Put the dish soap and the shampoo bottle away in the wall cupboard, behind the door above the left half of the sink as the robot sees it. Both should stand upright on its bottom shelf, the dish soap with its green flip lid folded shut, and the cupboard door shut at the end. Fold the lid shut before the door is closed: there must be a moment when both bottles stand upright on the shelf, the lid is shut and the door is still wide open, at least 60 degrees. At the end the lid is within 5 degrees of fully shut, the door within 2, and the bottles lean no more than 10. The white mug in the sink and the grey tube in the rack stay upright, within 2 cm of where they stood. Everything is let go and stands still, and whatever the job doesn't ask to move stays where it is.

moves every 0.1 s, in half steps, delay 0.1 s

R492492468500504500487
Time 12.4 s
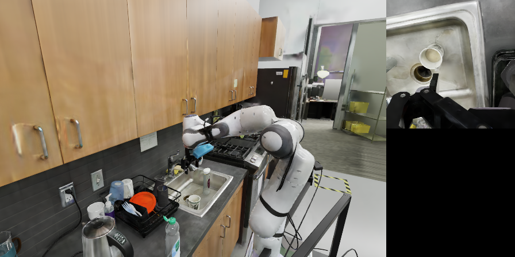C516 R499639502502600510433509426089e584554413

R484484437497508501487
R473470385497516501488
R467458343496522503500
R466448315494524506500
R470444308494526506500
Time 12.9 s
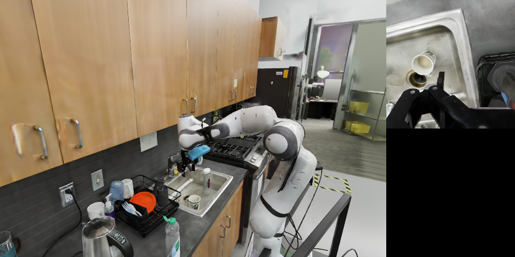C516 R492636485505600508427509432076e586554409

R475448311494526506500
R476454314494526506500
R475466316493528508500
R472474316494528506500
R473488319494528506500
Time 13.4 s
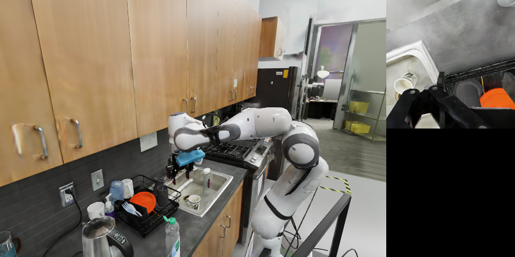C516 R484628450503600504417505444076e593556401

R473496319494528506500
R476504335494526506500
R482506349493524505500
R488504384495520504500
R492500414495516504500
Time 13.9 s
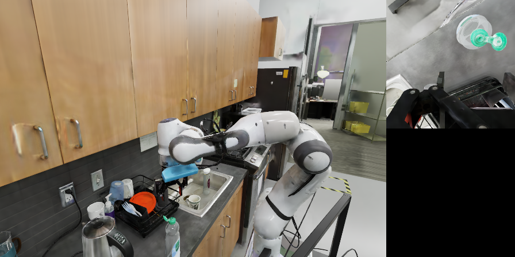C516 R478629419503600502410503456076e595557397

R495496450497510505500
R496492473496508507500
R498490487496506507500
R499490490496506507500
R500490491497504505500
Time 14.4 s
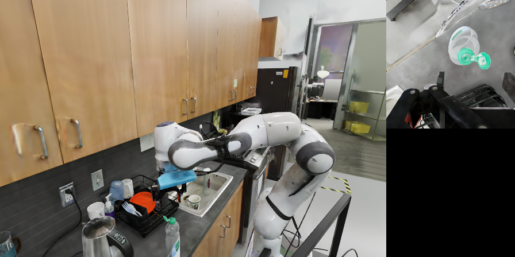C516 R477630414503600502409503459076e596557396

R500492491497504505500
R502492492497504505500
R503494495
R505496498
R504502500
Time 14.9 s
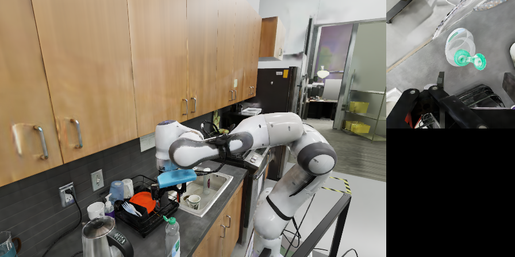C516 R477628413500600500408500461076e597557396

R504504502
R502506501
hold
hold
hold
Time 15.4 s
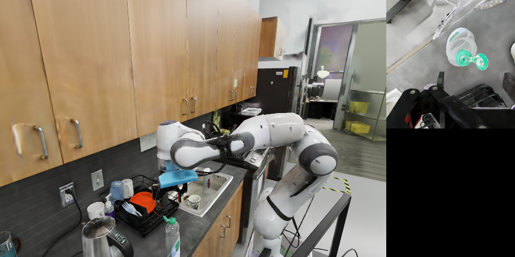C516 R478629413500600500408500461076e597557395

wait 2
R496532498500506500500
R494566499500514500500
R496596498501516498500
R501610498502512496500
R501596498502506496500
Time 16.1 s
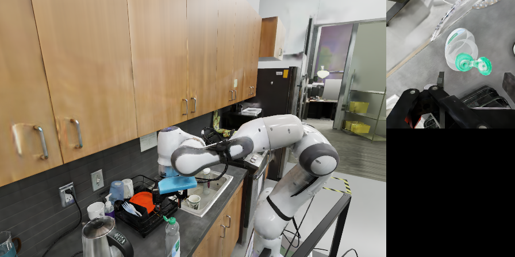C516 R478639413499600500406499467076e597558395

R500578500
R496546498
R493524496
R489512494
R488508493
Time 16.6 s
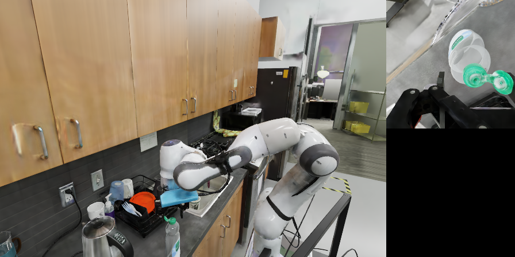C516 R479648414499600501405499468076e597557395

R489508494
R489506494
R490504497
R491500500
R492496502
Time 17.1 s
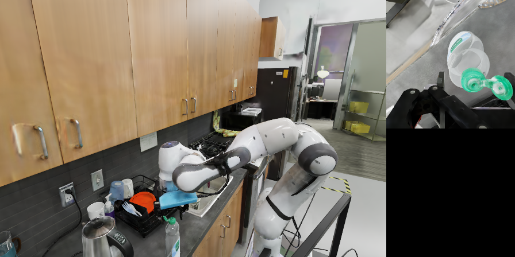C516 R478649412500600501405500468076e596557396

R495496504
R500496504
R502498505
R504498505
R505498503
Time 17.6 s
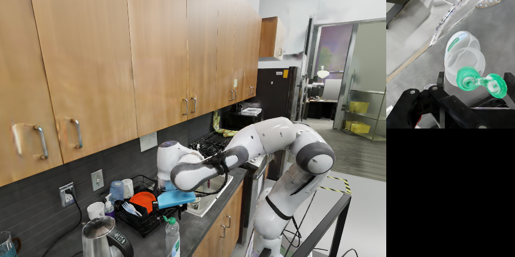C516 R477649413500600500405500468076e594557396

R505498503
R504498500
R504498500
R504498500
R504498502
R504498502
R503498504
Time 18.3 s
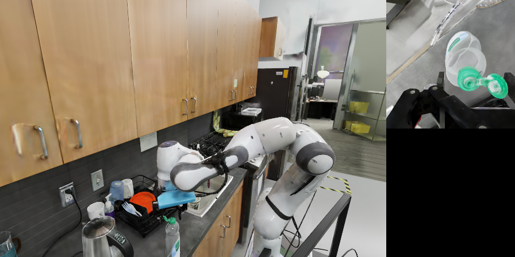C516 R477649413500600500405500468076e594557396

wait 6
R502498501500500500460
R502498501500500500460
R502498501500500500460
R502500501500500500460
R502500501500500500467
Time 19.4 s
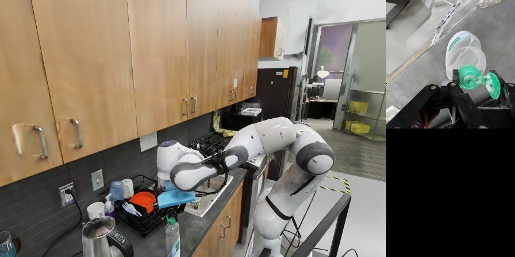C516 R478648413500600500405500468035e594557396

R502502501500500500475
R502504501500500500478
R502502501500500500478
R502502501500500500478
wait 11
R500502500500498500515
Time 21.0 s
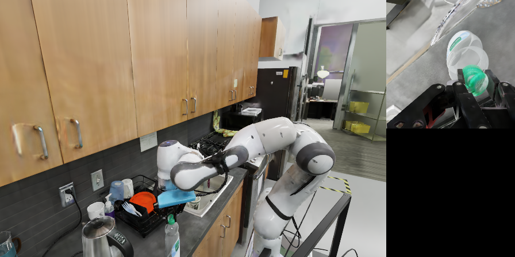C516 R478648413500600500405500468032e594557396

R500502500500498500515
R500502500500498500515
R500502500500500500508
R496498498
R494496499
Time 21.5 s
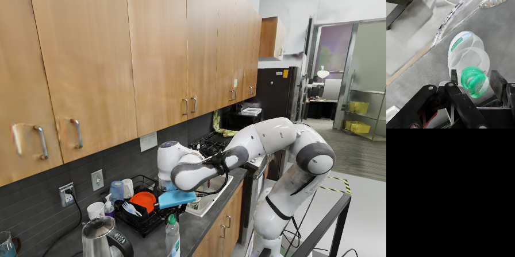C516 R478649413501600500405501468047e594557396

R494494499
R494494499
R494494499
R495496497
R496496498
R496474498
R498452499500498500500
R512436502
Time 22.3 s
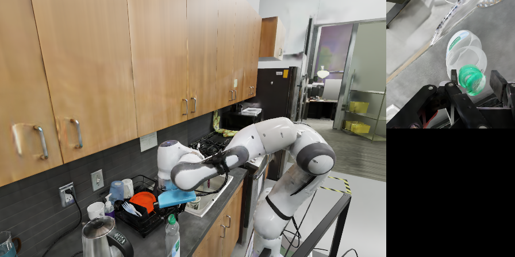C516 R477647413499600500405500468047e596557395

R526430507499496497500
R543454512
R555480516
R546506511
R534524505
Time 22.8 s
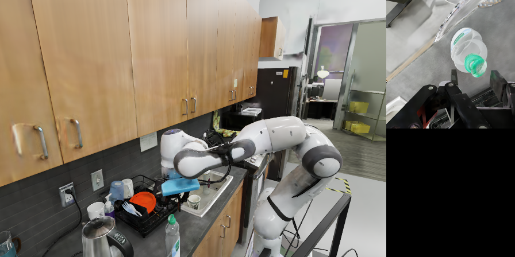C516 R482638415499600500406499467047e600558394

R523534499
R515536497
R508536498
R505536496
R505536496
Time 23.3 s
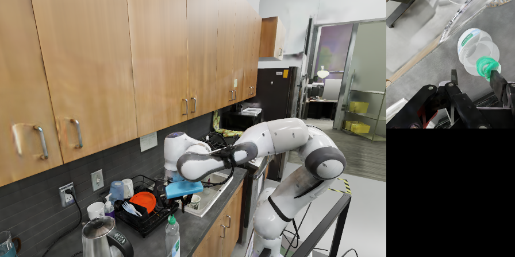C516 R484642416500600500406501467047e602559393

R504536493
R504530493
R502524492
R502520492
R500516491
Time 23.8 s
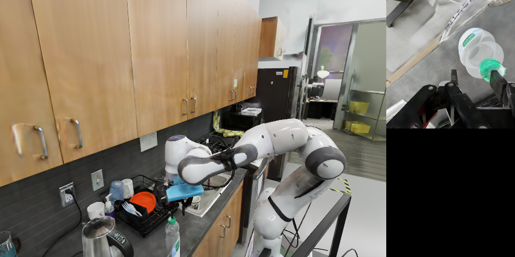C516 R484644416500600501406500467047e602559393

R500516491
R500516491
R502516492
R502516492
R504516493
R506514494
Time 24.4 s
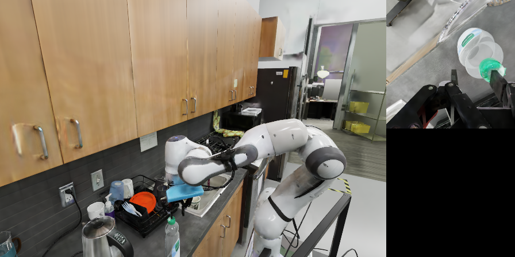C516 R484644416499600501406500466047e602559393

R505514496
R505514496
R506514494
R507514495
R506482497
R506450497
R507412529506498501500
R502372563515496506500
R503350608525492509500
R505344637532492513500
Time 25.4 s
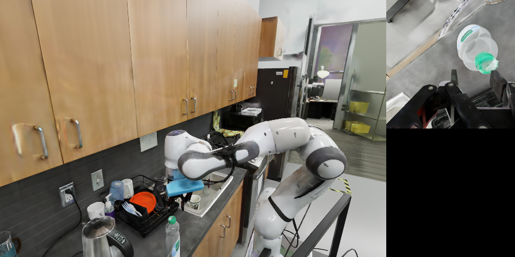C516 R483634421497600505407500463047e603560393

R509348651534492512500
R512354654536494513500
R513358653536494513500
R513358653536494513500
R512358654537494516500
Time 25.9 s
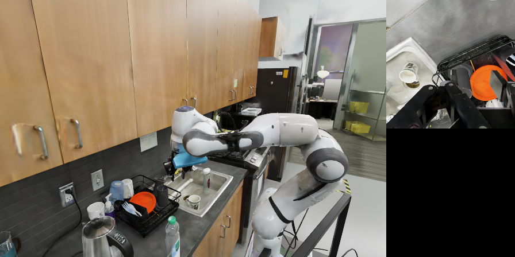C516 R483611447487596525410499456047e605561392

R511360656537494516500
R516362659537494516500
R520364661534494516500
R523368663534494516500
R527370665533494515500
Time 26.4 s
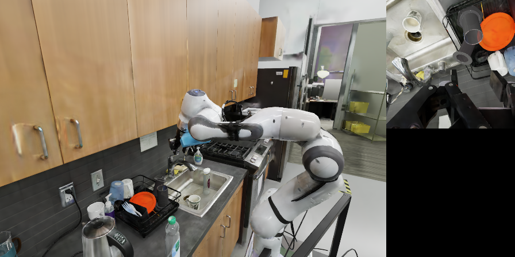C516 R484590474474587542414498449047e605561392

R528374666533494515500
R529378668531494514500
R529384673529494514500
R529388677528496511500
R531392681528496511500
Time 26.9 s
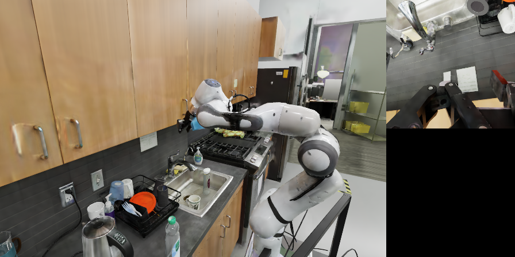C516 R488571501460574554418497442047e605559396

R530392683528496511500
R530392683527496513500
R529394677525496513500
R515404670519494515500
R502412665517494514500
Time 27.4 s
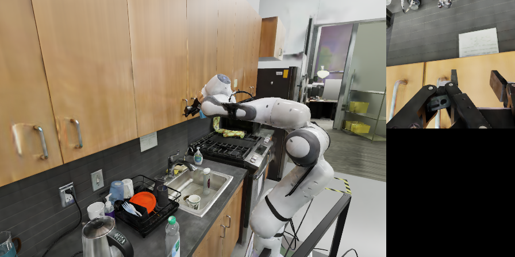C516 R495556532451560563421500438047e599556406

R476444641513496509500
R454470618509498505500
R448488588
R454494568
R474484547
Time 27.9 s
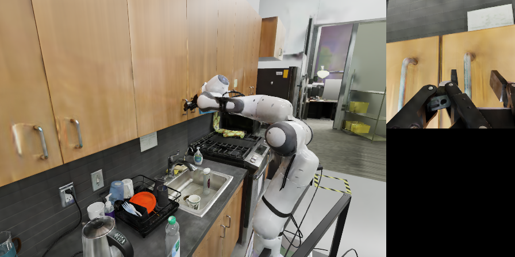C516 R489555551447556564423500436047e591554417

R492476532
R502468522
R507468517
R508470515
R506474515
